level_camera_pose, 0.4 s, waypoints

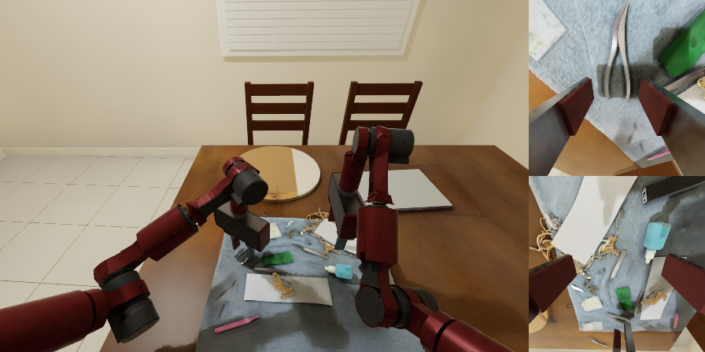R 193 550 456, -1 100 1, -3 1 -100, 92. L -67 619 449, 0 100 -1, 80 0 -60, 48. Base. Camera 662, -1 61 79, 100 1 0
R548638364499600501497501400092 L483655362500600499580500440048 B500500500

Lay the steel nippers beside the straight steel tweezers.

R548638364499600501498501400092 L483660362500600499580500440047
